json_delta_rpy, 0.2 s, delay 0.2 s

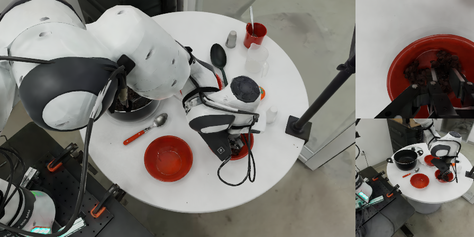R 560 -264 80, 4 2 -100, 23 97 3, 23. Camera 181 -385 950, 35 30 -89, 65 -76 0

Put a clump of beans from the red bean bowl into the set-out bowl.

{"arm": {"position": {"x": -18.1, "y": 10.8, "z": -1.0}, "rotation": {"roll": -0.2, "pitch": 0.1, "yaw": 2.5}, "grip": 0.00}}
